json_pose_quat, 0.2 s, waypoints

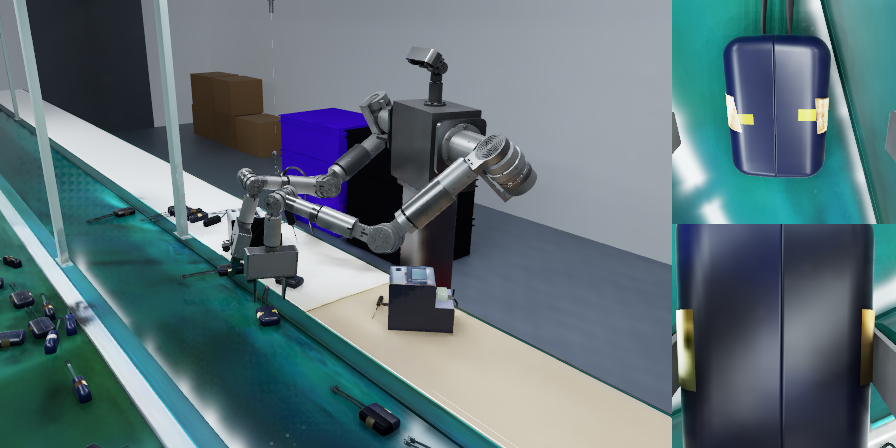R 651 -151 55, 28 -7 -96, -14 -99 3, 61. L 590 112 65, 6 -9 -99, -100 3 -7, 79. Camera 946 1677 876, -32 -88 -34, -94 34 0
{"right": {"position": [0.651, -0.151, 0.055], "rotation": [0.027, 0.986, -0.069, 0.146], "gripper": 0.061}, "left": {"position": [0.590, 0.112, 0.065], "rotation": [0.008, 0.696, -0.716, 0.054], "gripper": 0.079}}

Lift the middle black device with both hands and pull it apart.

{"right": {"position": [0.627, -0.131, 0.062], "rotation": [0.033, 0.981, -0.134, 0.140], "gripper": 0.048}, "left": {"rotation": [0.009, 0.696, -0.716, 0.054], "gripper": 0.080}}
